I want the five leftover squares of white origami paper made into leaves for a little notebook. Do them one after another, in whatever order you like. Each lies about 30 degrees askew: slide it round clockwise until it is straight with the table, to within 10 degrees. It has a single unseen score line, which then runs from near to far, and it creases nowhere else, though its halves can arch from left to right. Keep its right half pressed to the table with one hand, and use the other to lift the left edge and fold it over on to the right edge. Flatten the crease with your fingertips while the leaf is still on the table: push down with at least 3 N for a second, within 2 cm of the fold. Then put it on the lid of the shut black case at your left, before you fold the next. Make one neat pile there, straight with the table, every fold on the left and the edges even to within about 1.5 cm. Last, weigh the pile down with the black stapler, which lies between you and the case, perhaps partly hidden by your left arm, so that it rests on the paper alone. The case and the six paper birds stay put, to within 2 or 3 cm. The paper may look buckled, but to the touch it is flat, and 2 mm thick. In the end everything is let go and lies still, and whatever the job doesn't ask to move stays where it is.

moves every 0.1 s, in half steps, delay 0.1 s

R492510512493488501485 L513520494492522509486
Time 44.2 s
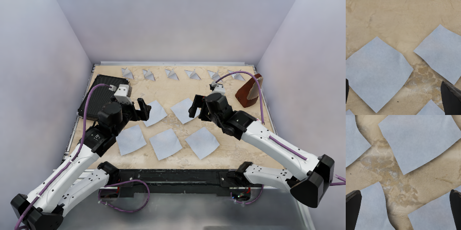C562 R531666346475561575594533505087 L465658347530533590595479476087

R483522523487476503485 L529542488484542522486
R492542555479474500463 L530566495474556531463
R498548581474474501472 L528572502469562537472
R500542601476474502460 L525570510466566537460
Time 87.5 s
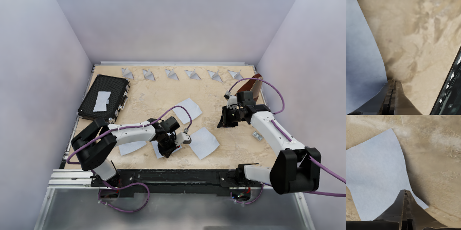C562 R559694340461586533592537512000 L495715303537591480525470408000

L439512521493542514500
L442510521492542512500
L443508523492542512500
L449508523494540511500
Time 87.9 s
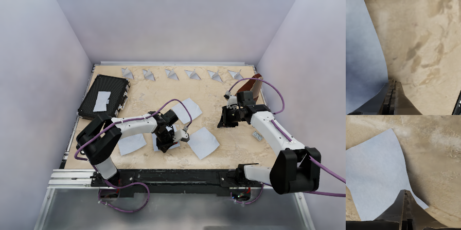C562 R559694340461586533592537512000 L491715309533591475512470405000

L454508526492536509500
L460508518492528509500
L464508510492520509500
L465506493491514511500
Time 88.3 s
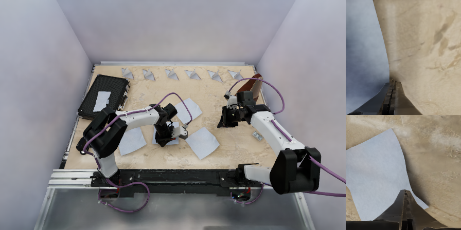C562 R559694340461586533592537512000 L489715317528592471497471404000

L467502483491508511500
L465488469488504513500
L461476457485502516500
L472452461489496512500
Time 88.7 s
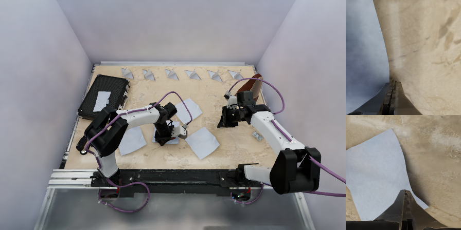C562 R559694340461586533592537512000 L488715317526592470493471405000

L488430471495488507500
L492434491498466507500
L490448504497448508500
L478472511492430515514
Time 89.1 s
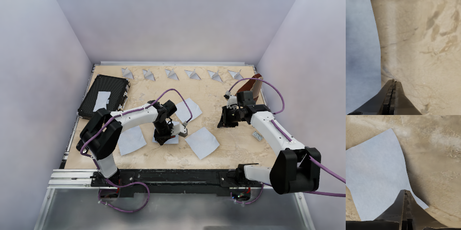C562 R559694340461586533592537512000 L488708317528592473501471404000

L470488518487418519507
R477500507501504507500 L468490527489410518518
R453498516500510513500 L474490531493408517509
R418504518499508517500 L476490531495408515524
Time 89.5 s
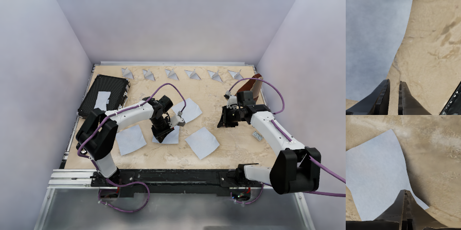C562 R558694340461586533592537511000 L486706321530593480537470412013

R391512512494504521500 L475490529495408515515
R379518507493502522500 L472494529493406514524
R376520506491504523500 L470498529492406515515
R378520505491504523500 L470498526492406515525
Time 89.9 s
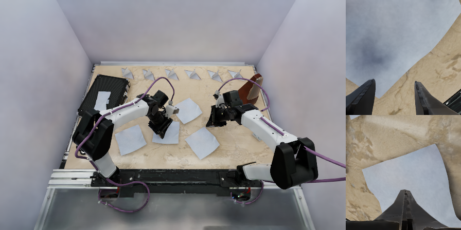C562 R545695341455584531589544512000 L485705328531595492568472432036

R378520505491502523500 L471498528495408515515
R382520504491502521500 L473496526496414514523
R385516504491500521500 L473496526498418513514
R396506508496500520500 L474496522496428511518
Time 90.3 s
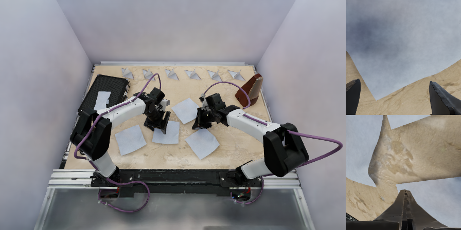C562 R525702340447582523585552510000 L483705335525597503593477470069

R405498513499500520500 L477494520498438510509
R427492513500500516500 L481494514498452507511
R441492508499500514500 L484492512500464506505
R461490507501500510500 L485492507501476504500
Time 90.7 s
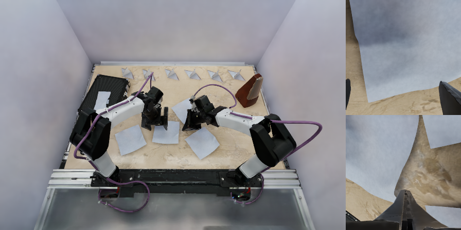C562 R513705340443579520582557509000 L482705338520598508598480496084

R474488504499500508500 L485492505503484503500
R483486504501500507500 L487492503501490502500
R484486503501500507500 L489492502501494502500
R486488502502498506500 L487492500
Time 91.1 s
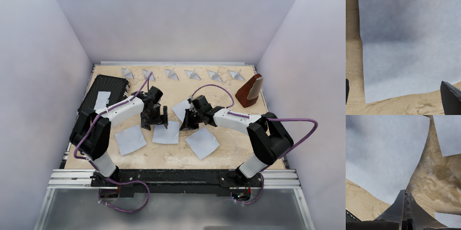C562 R511705340442579520581558508000 L482705338518598509598481503086

R486488502 L489492499
R487490500 L489492499
R490492501 L492492497
R496496501 L493496495
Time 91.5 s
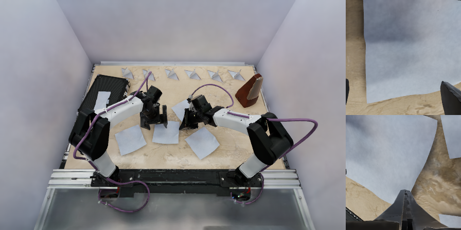C562 R510704341440577521580559509000 L481704339518598511598481504086

L495500494
L495504491
L496506493
L498504494
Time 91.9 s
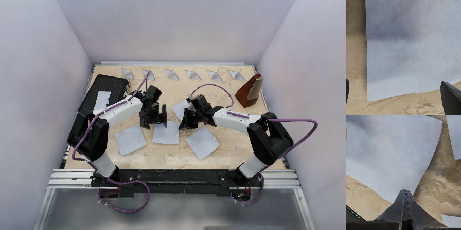C562 R509704341439577521579560510000 L481703339518598511598481504086

L498504494
L499504496
L500504497
L499504498
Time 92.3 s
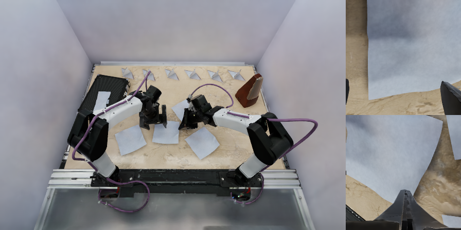C562 R509704341439577521579560510000 L480704339518598511598482505086

L500504497
L500504497
L499504498
L499504498
L499504498
L499504498
hold
R490512501495504504500 L500518497494508505500
R479522500494508508500 L502532499486516512500
R476536494492508509500 L509544508485518513500
R478544484491506508500 L518546521486518512500
R489546478493504504500 L518534521495514507500
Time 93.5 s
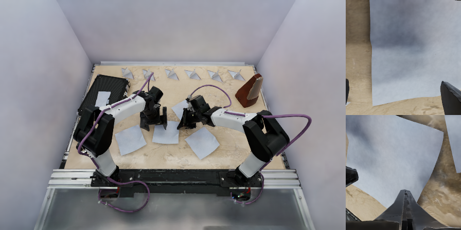C562 R507706342438576521578562506000 L480709339513599503599487502086

R496546477493502501500 L515524514501512502500
R503540479 L511518506503510500500
R506538482 L512520505504508499500
R510538478496500498500 L510524502502508499500
